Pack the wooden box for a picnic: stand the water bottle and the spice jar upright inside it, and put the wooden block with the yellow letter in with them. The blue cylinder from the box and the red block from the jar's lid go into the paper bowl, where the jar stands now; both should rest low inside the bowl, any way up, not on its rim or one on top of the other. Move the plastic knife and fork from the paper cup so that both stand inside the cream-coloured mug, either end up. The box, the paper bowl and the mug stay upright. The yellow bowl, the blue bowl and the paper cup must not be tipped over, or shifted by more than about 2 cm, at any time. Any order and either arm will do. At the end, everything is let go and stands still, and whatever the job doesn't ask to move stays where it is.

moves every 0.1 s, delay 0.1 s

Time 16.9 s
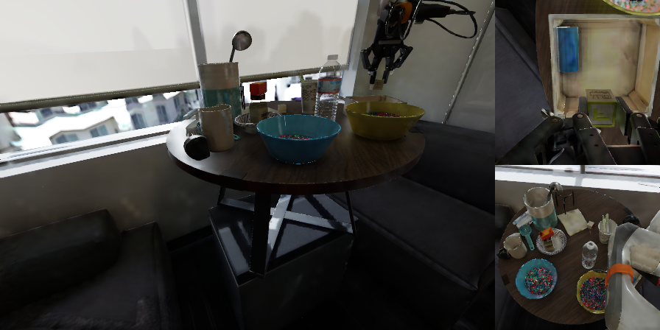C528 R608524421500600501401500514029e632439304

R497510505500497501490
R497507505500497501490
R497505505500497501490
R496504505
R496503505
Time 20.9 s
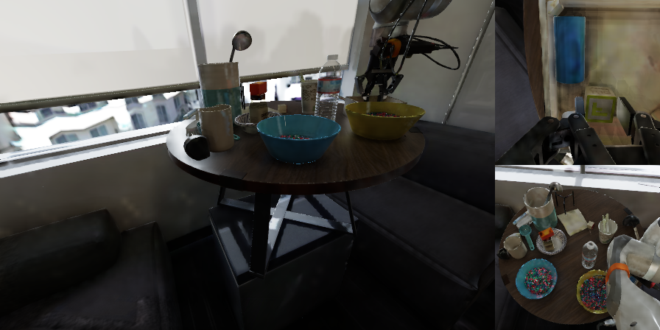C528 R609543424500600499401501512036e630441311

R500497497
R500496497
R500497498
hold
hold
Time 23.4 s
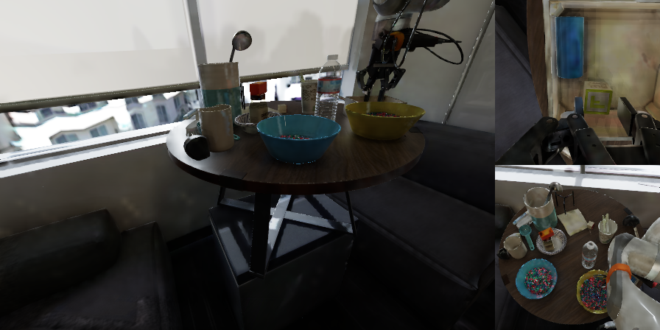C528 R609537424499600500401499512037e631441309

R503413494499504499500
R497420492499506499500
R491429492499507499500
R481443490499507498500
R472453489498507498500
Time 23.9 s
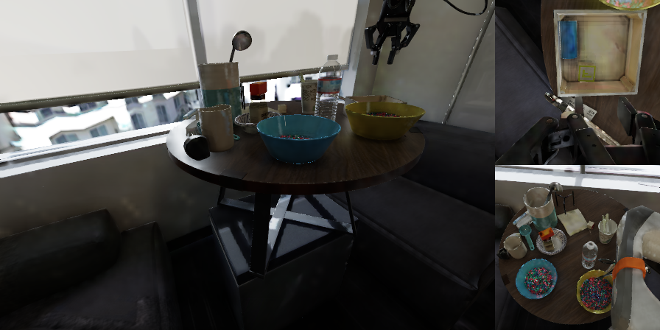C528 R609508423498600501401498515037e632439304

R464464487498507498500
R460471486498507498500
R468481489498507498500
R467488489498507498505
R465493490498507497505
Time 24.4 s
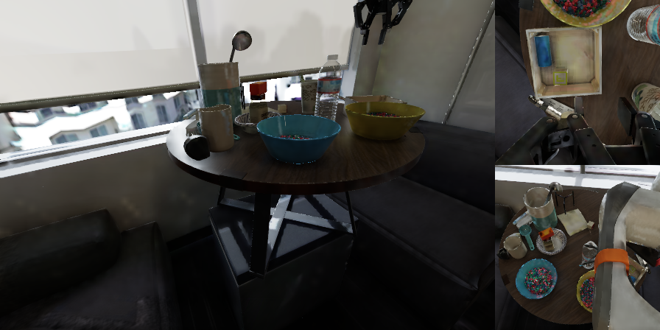C528 R595496419498600501402498519037e630439303

R459495489498507497500
R455496488499507497500
R454497487499507497500
R456497487499508497500
R468497490499507497500
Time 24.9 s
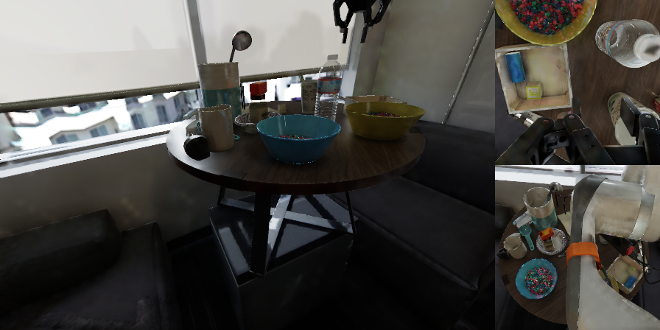C528 R578495414497600500403498523042e627439304

R469498491499507497500
R467498491499507497500
R462498489499507497500
R468498491499506497500
R466498490500507496500
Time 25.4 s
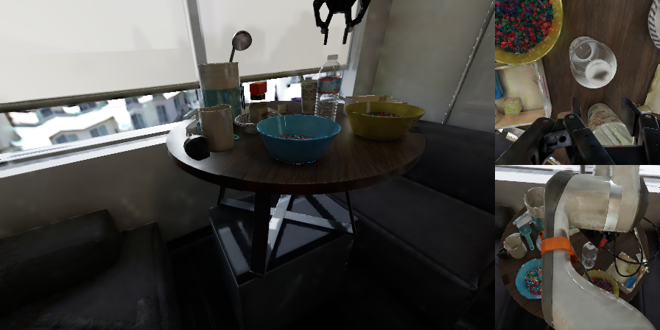C528 R564495410497600500404497527042e623440306

R465497491500507496500
R461497490500507496500
R469497492500506496500
R469498493500507496500
R467498493500507496500
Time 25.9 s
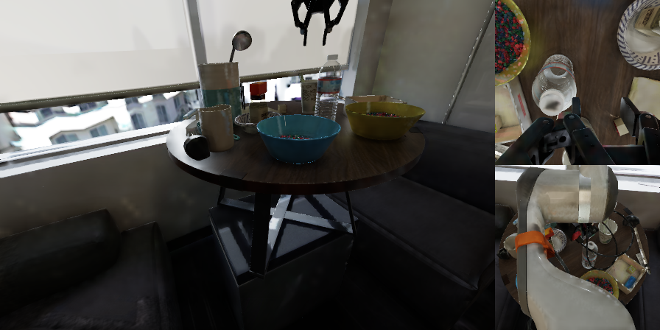C528 R549495406496600499405497531042e618442308

R462498492500507496500
R469498494501506495500
R467499493501507495504
R466499494501507495500
R462499493501507495500
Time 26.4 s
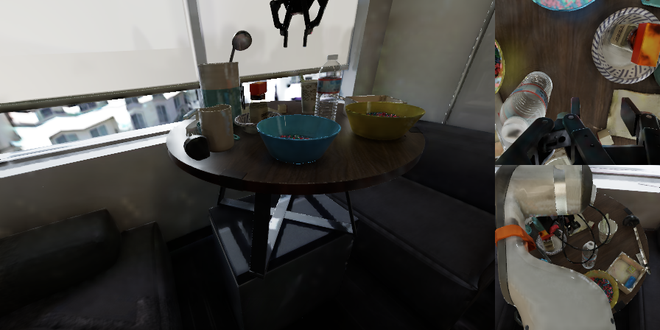C528 R535496402496600498406497534044e613445312

R470499495501507495500
R468501495502507495500
R468503496502507495500
R467504495502507495500
R473504496502506495500
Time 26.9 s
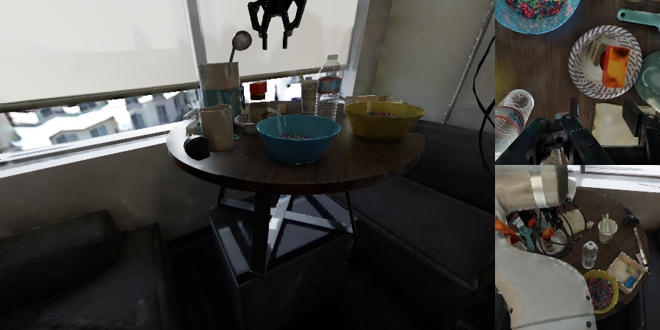C528 R521497398496600498407498538046e606450315

R478507498502506496500
R484508500502506496500
R488508501502506496500
R491507501502505496500
R494507501503505496500
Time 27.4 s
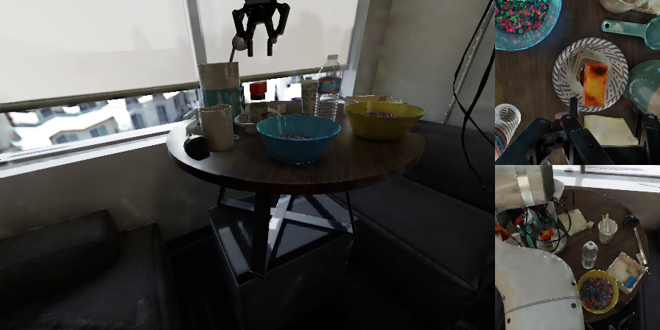C528 R512500396497600497409498540046e600454318

R497507501503505496500
R499507502503505496500
R499507503503504496500
R500509503504504497500
R500508503504504497500
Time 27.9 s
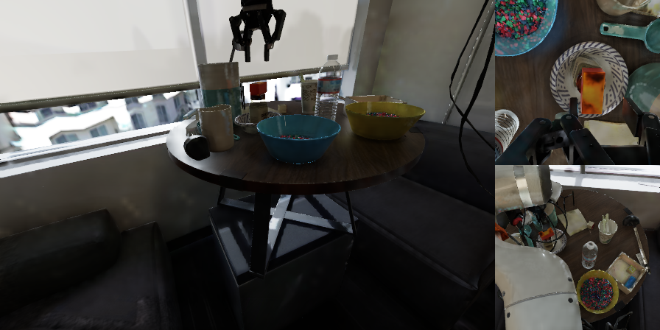C528 R510503396498600496409499542046e599455318

R500506503504504497500
R502504502504504497500
R502502502504504497500
R502501502504504497500
R502501502504503497500
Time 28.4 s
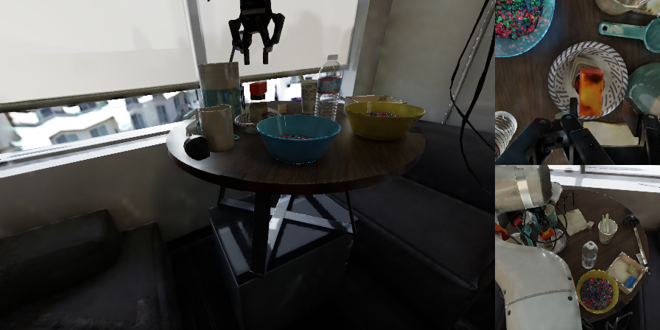C528 R510505396498600496409499542046e598456319

R502501501503503497500
R502501500502502498500
R502500500
R502500500
R503499500
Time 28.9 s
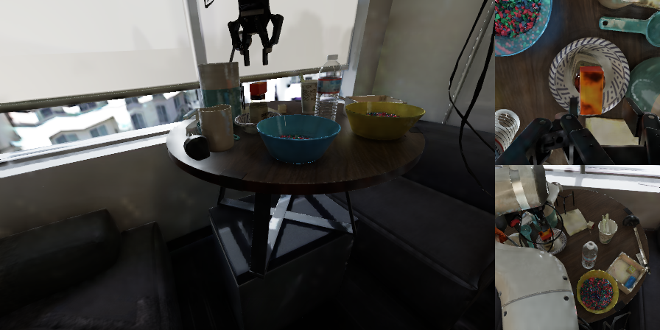C528 R510505396500600499411501545046e598456318

R502499500
R502498500
R502498500
R502498499
hold
hold
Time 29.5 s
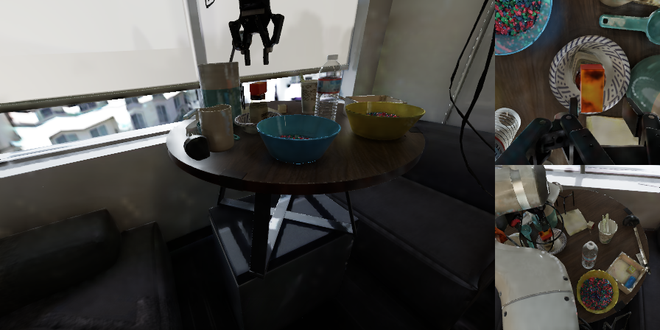C528 R510505397500600500411500545046e598456318

hold
hold
hold
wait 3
R500509500
R501518501500499501500
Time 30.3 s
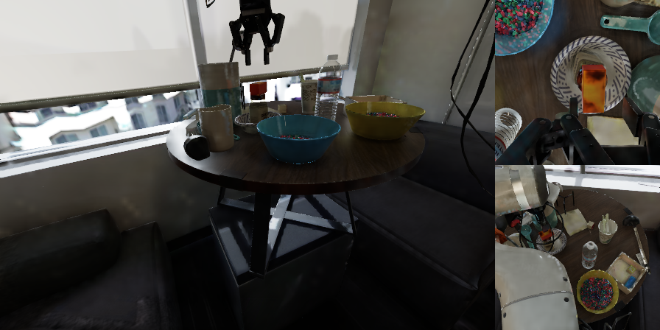C528 R511505396501600500411501545046e598455318

R501525501
R502526499
R502522498
R502515498
R502511498
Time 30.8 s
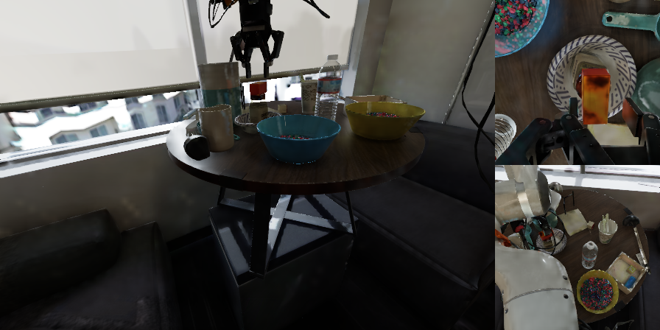C528 R511513397501600500411501545046e599454317

R501508498
R501508498
R500508498
R500508499
R500508499
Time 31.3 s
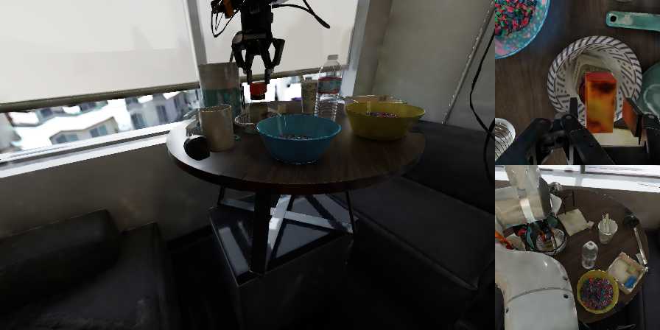C528 R511517397501600500411501545046e600453316

R499505499
R499503499
hold
hold
R499498500499499501460
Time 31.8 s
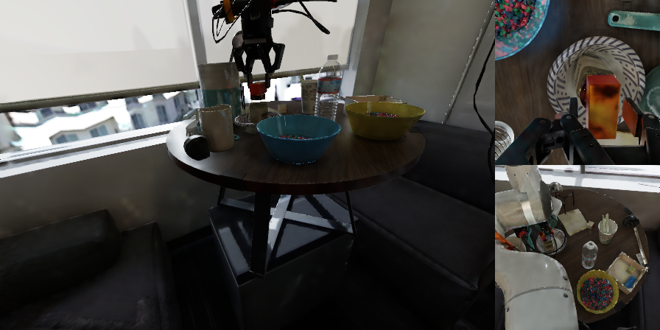C528 R511519397501600500411501545046e600453316

R499498500499499501460
R499499500499499501460
R499499500499499501466
R499500500499499501472
R499500500499500501472
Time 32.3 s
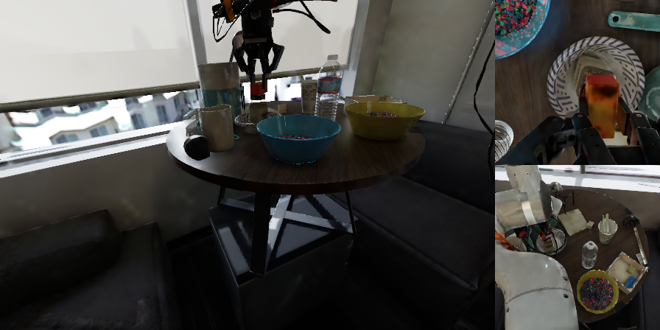C528 R511519396501600500410501544029e600453316

R499500500499500501472
hold
hold
hold
hold
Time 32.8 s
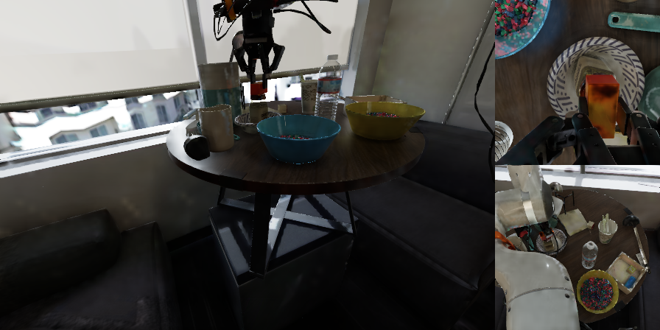C528 R511519397500600499410500544029e601453316

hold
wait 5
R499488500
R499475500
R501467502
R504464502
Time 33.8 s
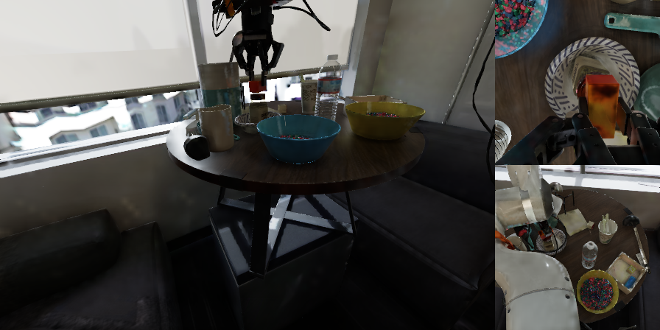C528 R511516397499600500410499544029e601453316

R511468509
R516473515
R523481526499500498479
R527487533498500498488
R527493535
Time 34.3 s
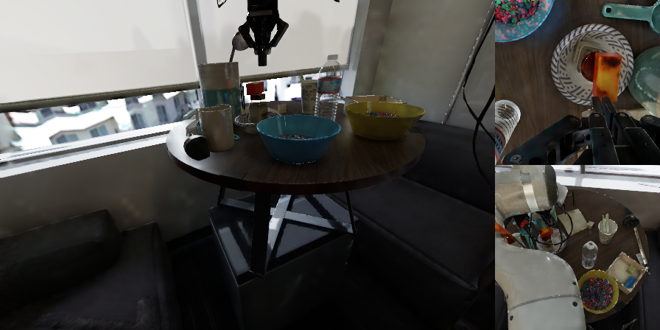C528 R515504401498600501410498544002e602453317

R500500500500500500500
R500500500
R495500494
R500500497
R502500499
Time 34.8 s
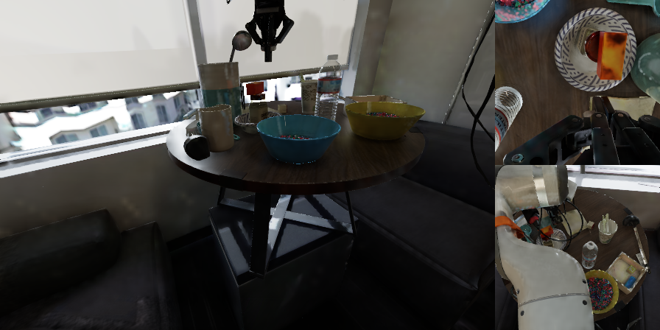C528 R519503406497600500410497544000e602454320

R502500499
R501495498501501498514
R499491497502501498506
R492492492504502496516
R486495487505502495508
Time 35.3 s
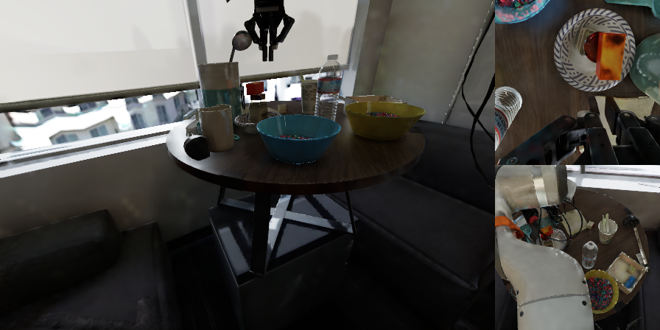C528 R518502405497600501410497543010e602454319

R479505481507503493530
R475514479509504491521
R482514486508504492520
R488519493507504493522
R495521501507504494514
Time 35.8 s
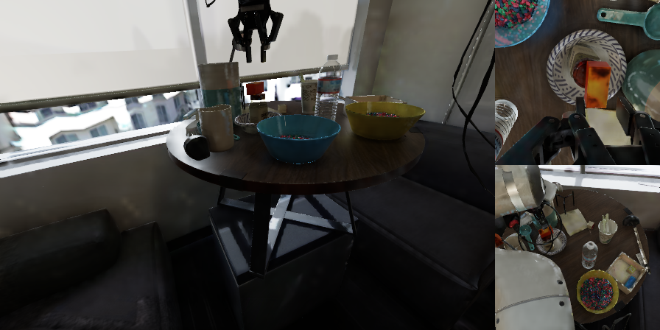C528 R509503397501600506410499544038e598454316

R501525507506504495507
R503527508505503496500
R504522507504503497500
R505519506504502497500
R505516505504502497500
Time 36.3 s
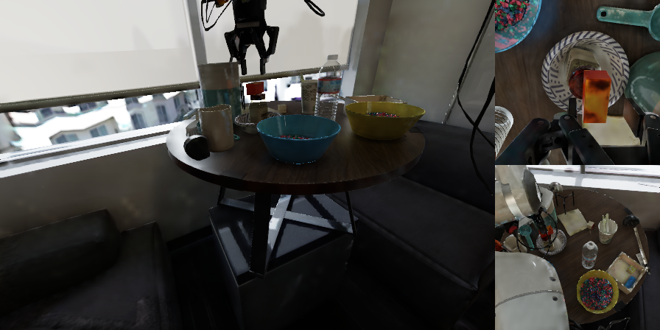C528 R508511397504600508411500545048e597454315

R505515505503502497500
R505513504503502497500
R505512504503502497500
R505509504504502497500
R505509504504502498500
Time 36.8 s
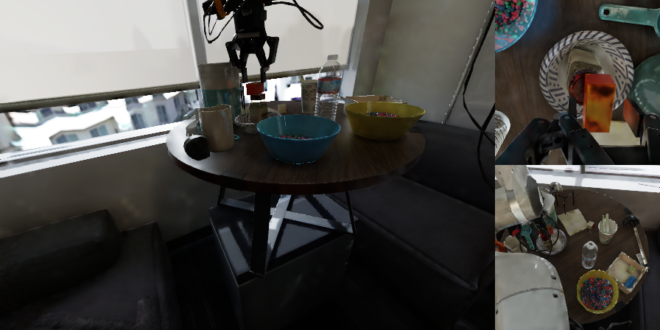C528 R508516398504600508411500545048e598454315

R505509504504502498500
R505508503503502497500
R506505503503502497500
R505502503503502497500
R505501503503502498500
